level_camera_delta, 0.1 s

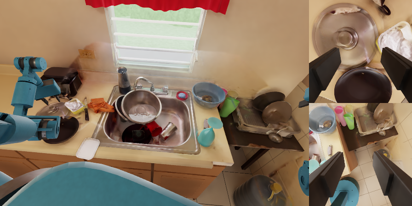R 586 374 378, 14 86 49, 93 6 -37, 40. L -602 642 645, -7 98 20, 91 -2 41, 58. Base. Head 22 45. Camera 765, 2 70 71, 100 -3 0

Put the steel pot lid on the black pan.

R500500500500500500499 L467530507490494497499 B500500500
